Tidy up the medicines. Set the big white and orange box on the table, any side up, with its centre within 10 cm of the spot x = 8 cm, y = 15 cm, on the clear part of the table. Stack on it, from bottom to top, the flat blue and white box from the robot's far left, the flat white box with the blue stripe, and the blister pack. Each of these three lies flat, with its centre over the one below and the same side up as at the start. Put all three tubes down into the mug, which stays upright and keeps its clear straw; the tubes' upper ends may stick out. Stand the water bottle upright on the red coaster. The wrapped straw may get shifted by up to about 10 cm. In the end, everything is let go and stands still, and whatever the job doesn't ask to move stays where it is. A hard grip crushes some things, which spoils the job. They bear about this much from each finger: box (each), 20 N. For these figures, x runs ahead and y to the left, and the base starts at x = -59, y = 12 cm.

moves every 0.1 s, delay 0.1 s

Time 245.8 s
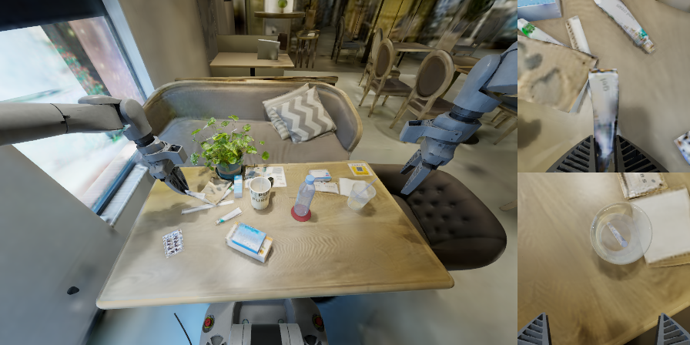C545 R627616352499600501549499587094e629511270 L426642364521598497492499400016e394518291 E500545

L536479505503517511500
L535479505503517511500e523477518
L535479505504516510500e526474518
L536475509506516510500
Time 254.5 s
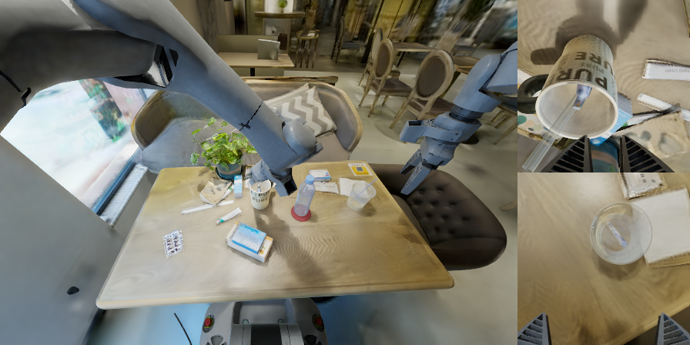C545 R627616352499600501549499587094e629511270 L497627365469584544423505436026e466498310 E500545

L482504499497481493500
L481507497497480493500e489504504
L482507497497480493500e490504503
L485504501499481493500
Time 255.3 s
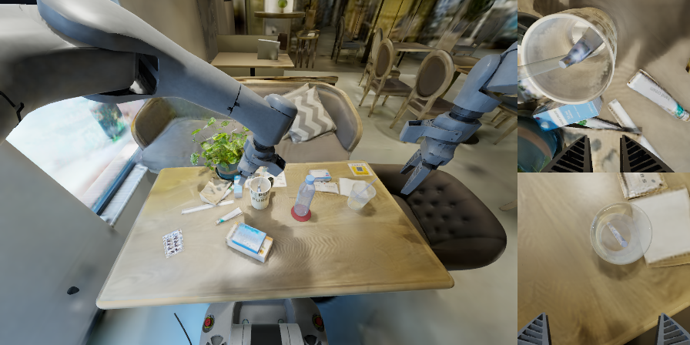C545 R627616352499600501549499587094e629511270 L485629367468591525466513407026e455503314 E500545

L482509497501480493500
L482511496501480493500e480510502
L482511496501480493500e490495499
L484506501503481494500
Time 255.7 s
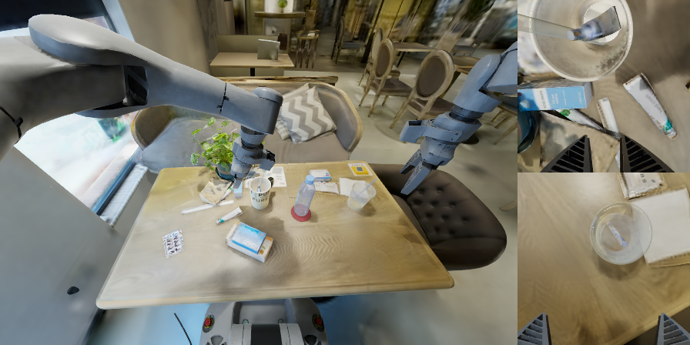C545 R627616352499600501549499587094e629511270 L477634365472595517498517401026e447508315 E500545

L483500507504481494500
L483499509505481494500
L484500507505481494500
L484501505505481495500
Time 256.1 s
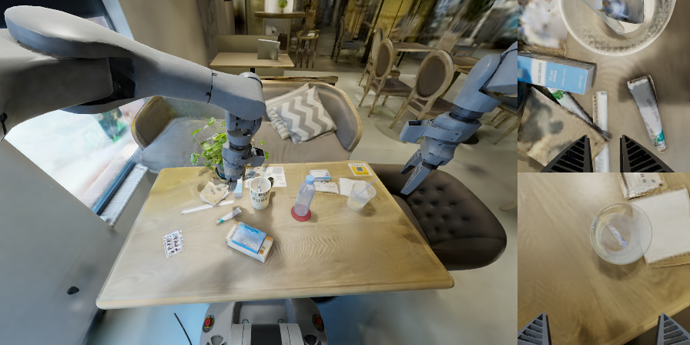C545 R627616352499600501549499587094e629511270 L471636365477596515525521405026e442506314 E500545

L484505502505481495500e482505498
L483508500505481496500
L484507502505481496500
L485508501505481496500
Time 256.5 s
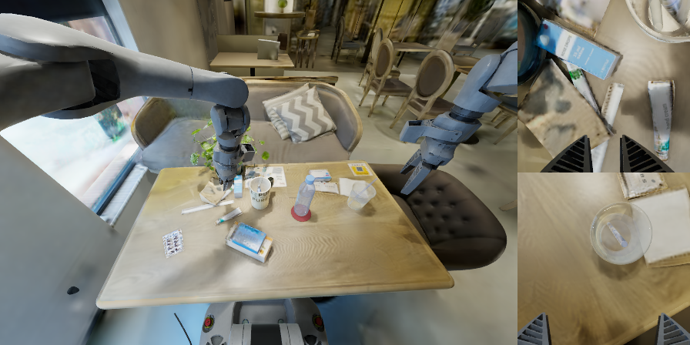C545 R627616352499600501549499587094e629511270 L465637367478596516551525418026e435507313 E500545

L484508501506480496500e488493496
L485507500506480496500e490491496
L489498509508481496500
L488499507508482497500
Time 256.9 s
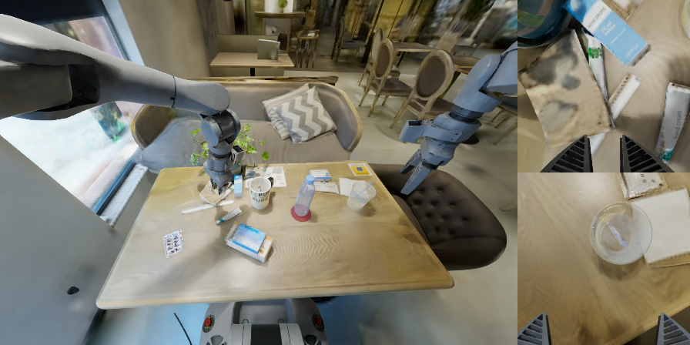C545 R627616352499600501549499587094e629511270 L458642366478596518572528437026e430507312 E500545

L488501503506484498500
L493501502504489499500e502490498
L495501502504491499500e507487499
L500495507505491499500
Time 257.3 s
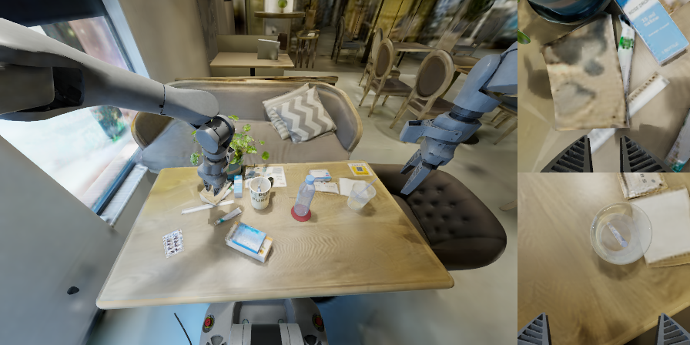C545 R627616352499600501549499587094e629511270 L452644365475595520584531455026e427507311 E500545

L498496505504492499500
L497498502503494499500
L496499501502493499500e510488499
L496500501502493499500e515485500
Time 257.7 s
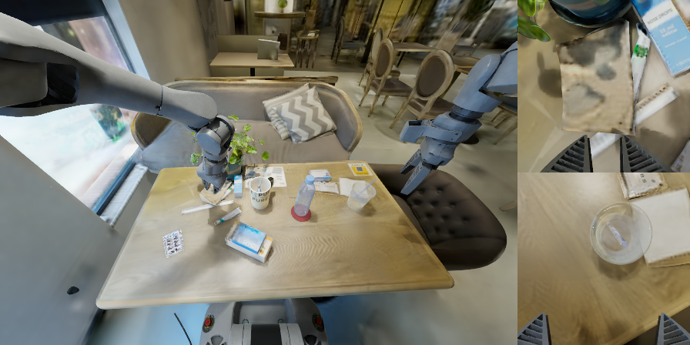C545 R627616352499600501549499587094e629511270 L450644366474594521588532465026e427505311 E500545

L501494509504494499500
L502495505503496499500
L501497502
L501497501e508492500
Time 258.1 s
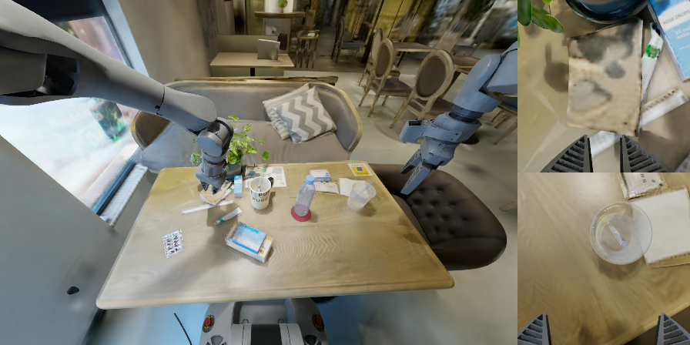C545 R627616352499600501549499587094e629511270 L449644367473594522590533472026e431502311 E500545

L500497501e508492500
L505494504
L502498501
hold
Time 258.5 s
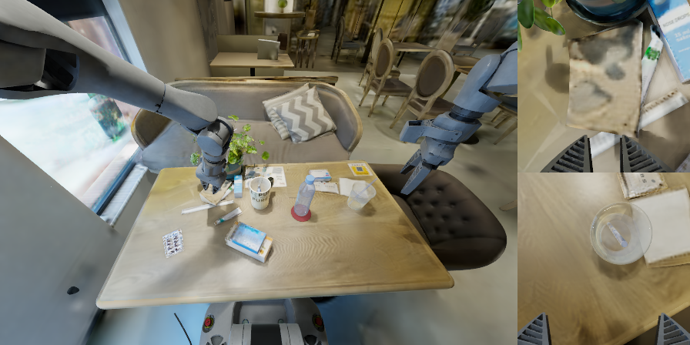C545 R627616352499600501549499587094e629511270 L449644367473594523590533473026e432501311 E500545

hold
hold
hold
hold
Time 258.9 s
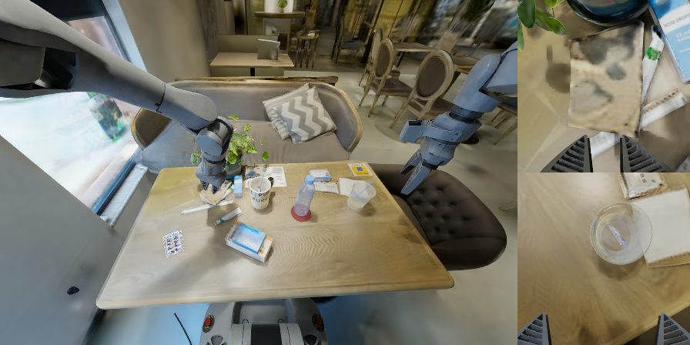C545 R627616352499600501549499587094e629511270 L449644367473594522591533473026e432500311 E500545

hold
L500500500500500500540
L500500500500500500540
L500500500500500500540
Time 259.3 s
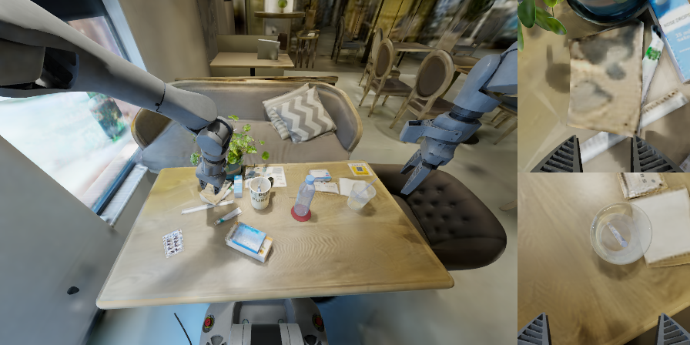C545 R627616352499600501549499587094e629511270 L449644367473594522591533473045e432500311 E500545

L500500500500500500540
L500500500500500500540
L500500500500500500527
L500500500500500500512
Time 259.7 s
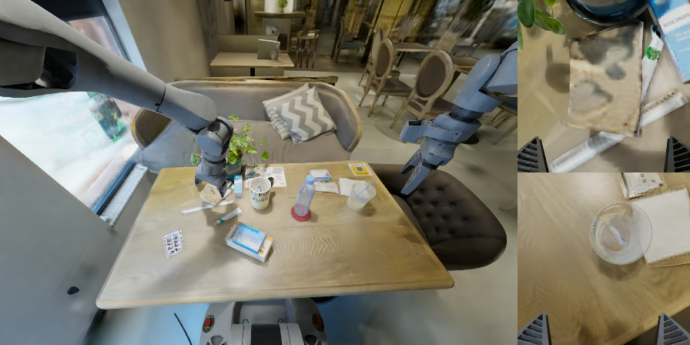C545 R627616352499600501549499587094e629511270 L449644367473594522591533473106e432500311 E500545

hold
hold
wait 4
L496512503
L493525506
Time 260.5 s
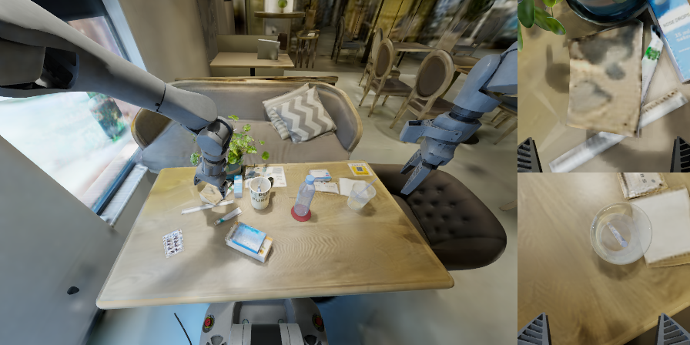C545 R627616352499600501549499587094e629511270 L449644367473594522591533473117e432500311 E500545

L491533505
L492532503e514519507
L493527502e514515505
L497519503
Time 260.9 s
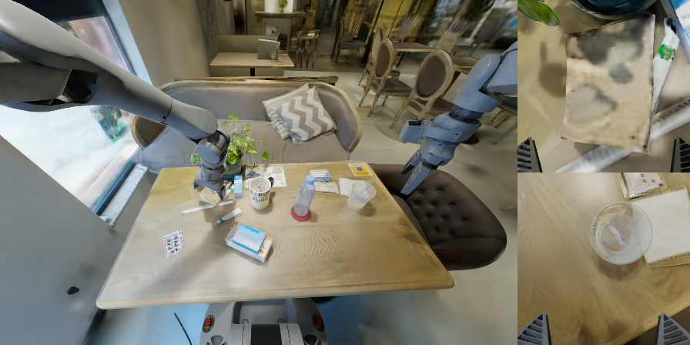C545 R627616352499600501549499587094e629511270 L446654370473594522591532473117e435507313 E500545

L496517501
L496516500
L496514500
L497511499
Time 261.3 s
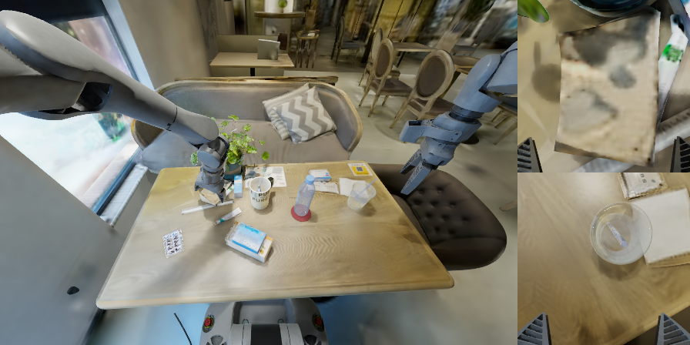C545 R627616352499600501549499587094e629511270 L445659372473594523591532473117e438511314 E500545

L498509498
L498509499
L497509499
L497509498
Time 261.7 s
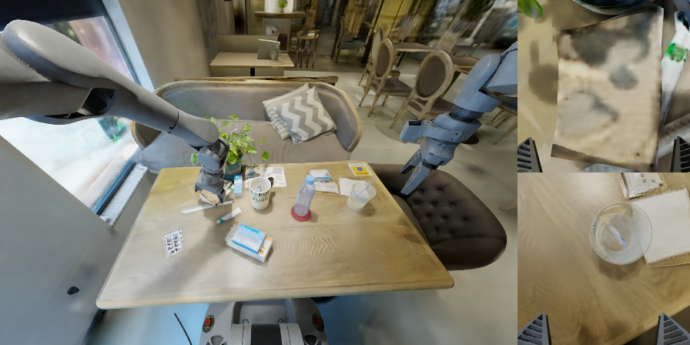C545 R627616352499600501549499587094e629511270 L444662373473594523591532473117e438513315 E500545

L498509498
L498508499
L499506498
L499504497
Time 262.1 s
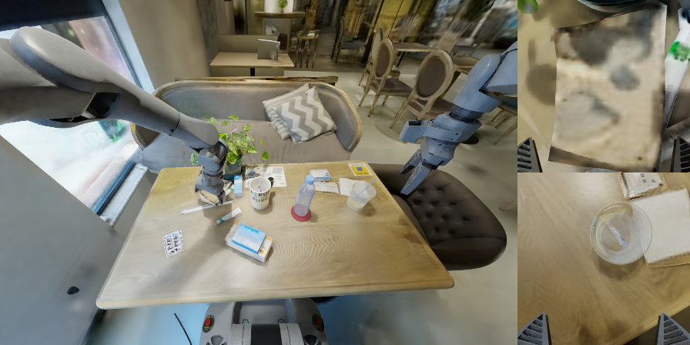C545 R627616352499600501549499587094e629511270 L444664373473594523591532473117e439514315 E500545

L499504497
L499503497
L499503497
L499503498
L499502499
hold
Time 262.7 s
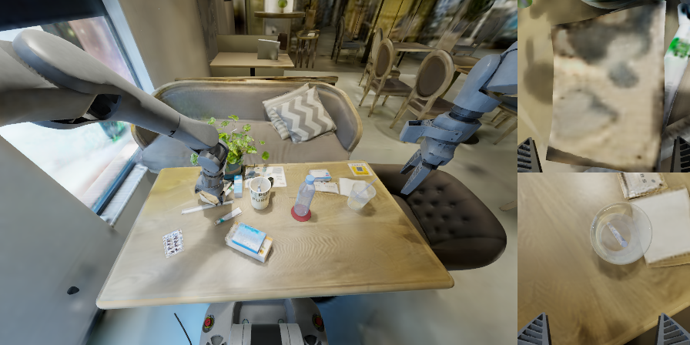C545 R627616352499600501549499587094e629511270 L444664373473594522591532473117e439515315 E500545

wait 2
L500500500500499500495
L500500500500499500495
L501500499500500500495
L501499499500500500495
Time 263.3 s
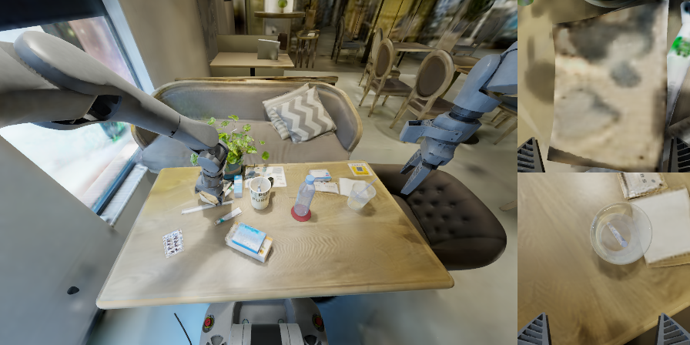C545 R627616352499600501549499587094e629511270 L443665373473594523591533473112e439515315 E500545

L501499499500500500495
L501499500500500500495
L501499500500500500495
L501499500500500500495
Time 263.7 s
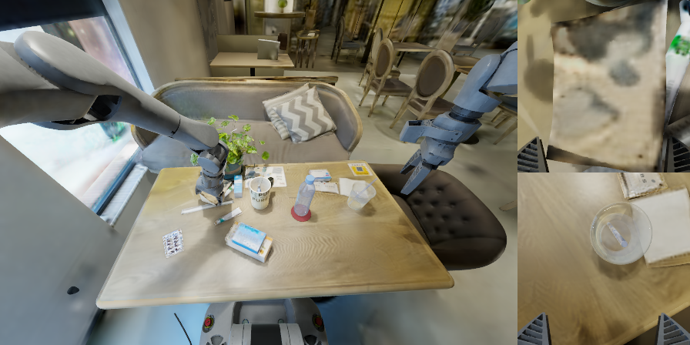C545 R627616352499600501549499587094e629511270 L443665372473594522591533473106e439515315 E500545

L500499501500500500495
L500499501500500500495
L500499501500500500495
hold
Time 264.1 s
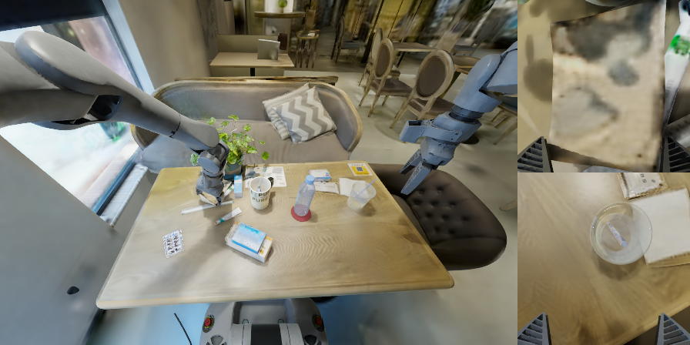C545 R627616352499600501549499587094e629511270 L443665372473594522590533473098e439515315 E500545

hold
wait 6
L497493498500500500495
L494486497500500500495
L486486501500505500495
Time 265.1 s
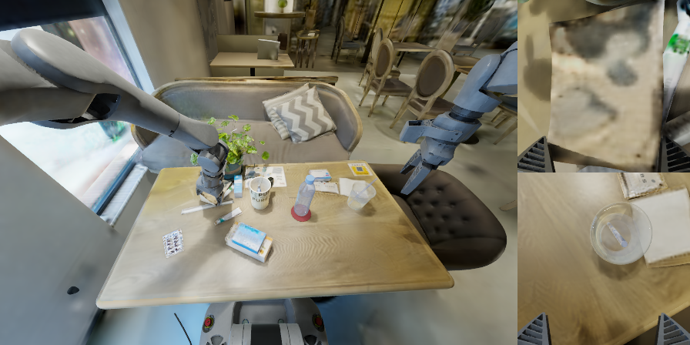C545 R627616352499600501549499587094e629511270 L443663371473594522591532473095e438514315 E500545

L481490504500511500495
L479493507501516501495
L478495509501518501508
L479496510500518500500
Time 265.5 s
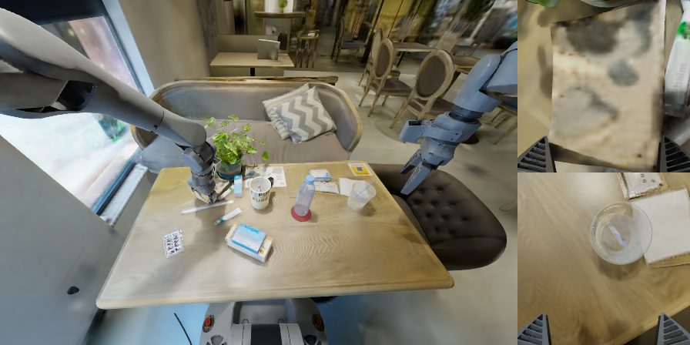C545 R627616352499600501549499587094e629511270 L437661373477594526584533457093e432509313 E500545

L480496512500517500500
L482497514501517500500e483497494
L485499515501517500500e484499494
L489500508500510500500
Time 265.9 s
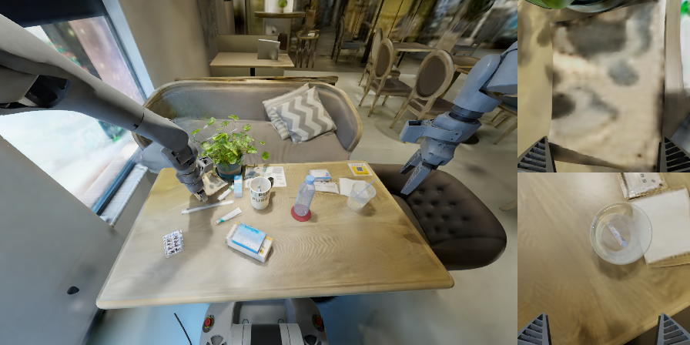C545 R627616352499600501549499587094e629511270 L430661378485594531570532436093e427507311 E500545

L491499510501508500500
L492498514501510500500
L492499513501509500500
L496498509501505500500
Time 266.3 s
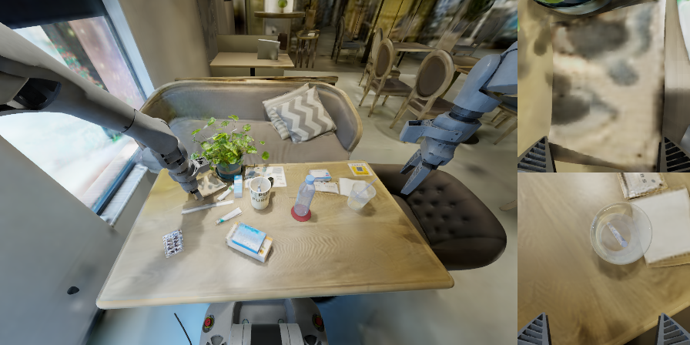C545 R627616352499600501549499587094e629511270 L427662381490594532560532427093e425508310 E500545

L497498507501504500500
L496499508501506500500e492503498
L496499509501506500500e492504497
L495502504500504500500
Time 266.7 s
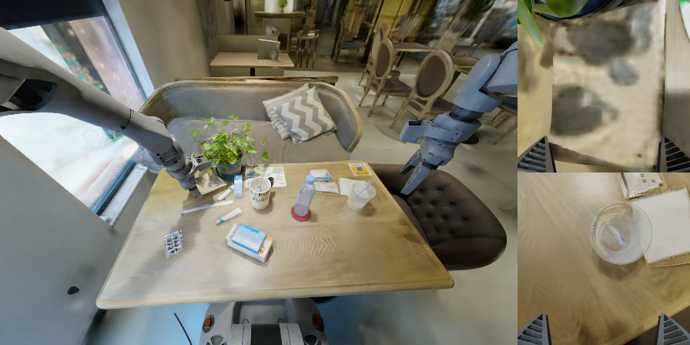C545 R627616352499600501549499587094e629511270 L426661385493594534554533423093e424508310 E500545

L496504502500504500500
L496505503500505501500
L497504502500504501500
L499503500
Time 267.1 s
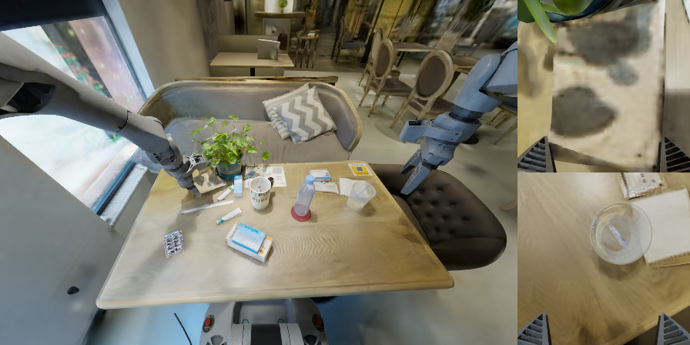C545 R627616352499600501549499587094e629511270 L425661387494594535550533420093e423509310 E500545

L500503498e495503499
L500503498e495503499
L499504497
L500502498
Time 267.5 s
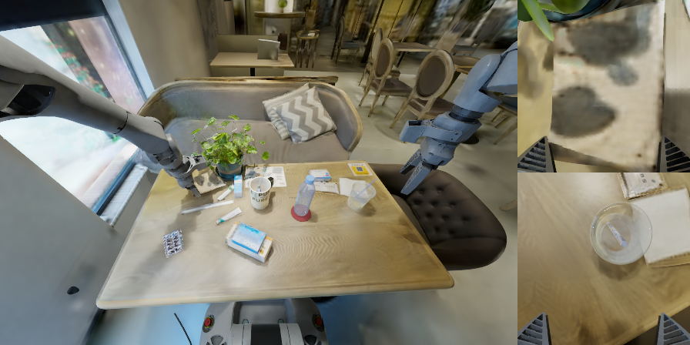C545 R627616352499600501549499587094e629511270 L425661387494594535549533420093e422509310 E500545

hold
hold
hold
hold
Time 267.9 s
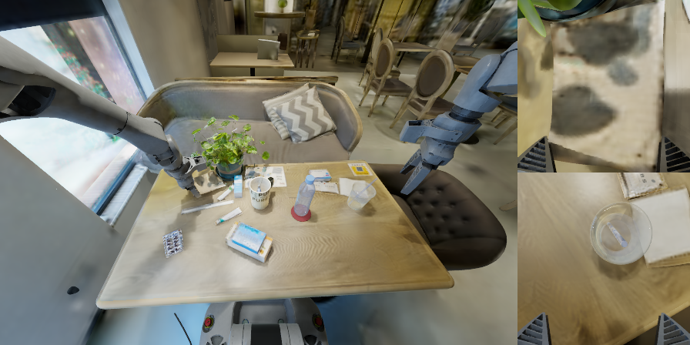C545 R627616352499600501549499587094e629511270 L425662386494594535549533419093e422510310 E500545

hold
L500502501
L500504501
L499505502500500499500
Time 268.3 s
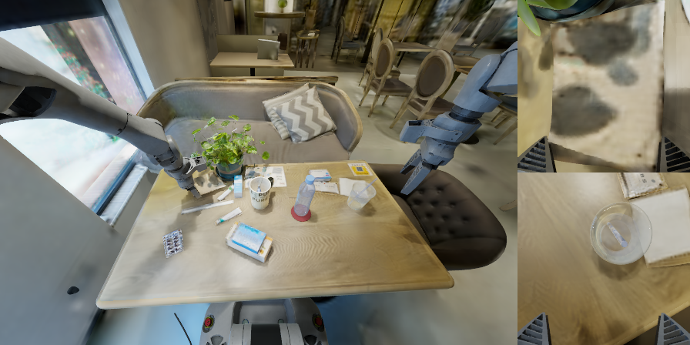C545 R627616352499600501549499587094e629511270 L425662386495594535549533419093e422510310 E500545

L501503503
L501503503
L501504502
L501503502
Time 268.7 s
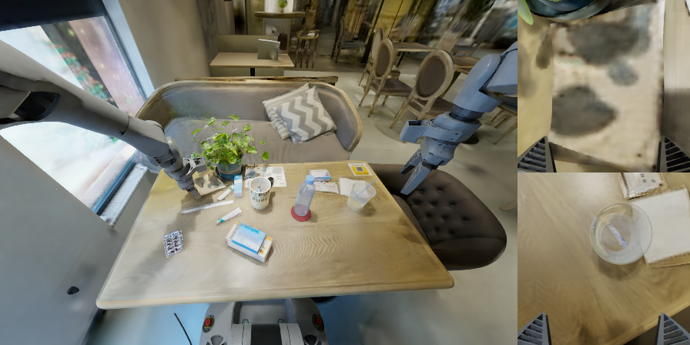C545 R627616352499600501549499587094e629511270 L424664387495594534549532419093e422512310 E500545

hold
L501499502
hold
hold
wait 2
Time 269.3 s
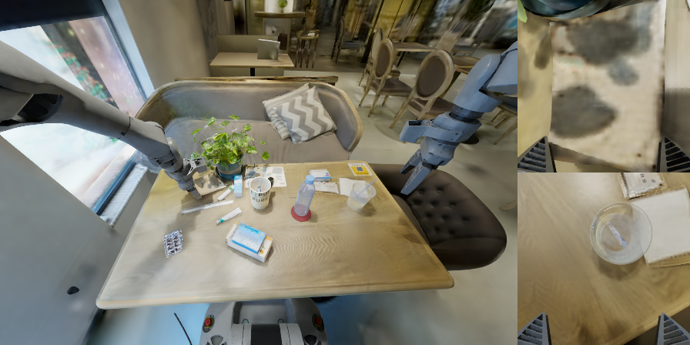C545 R627616352499600501549499587094e629511270 L425665387495594534549532419093e422513310 E500545

hold
hold
L500500500500500500520
L500500500500500500520
L500500500500500500511
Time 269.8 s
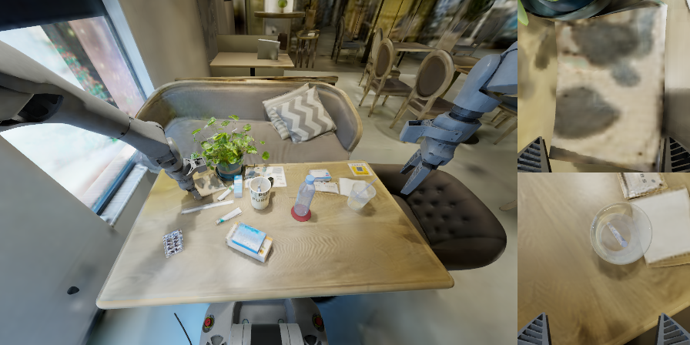C545 R627616352499600501549499587094e629511270 L425665387495594535549532419101e422513310 E500545

hold
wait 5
L499490495
L497480490
L496472491502497495500
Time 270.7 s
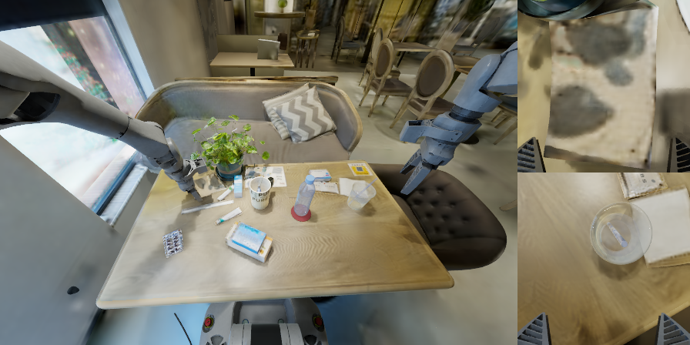C545 R627616352499600501549499587094e629511270 L425665385496594534549531419111e422512310 E500545

L498470493503495490500
L503475492504493486500
L510480491504492484500e455497468
L514487490505493483500e456507467
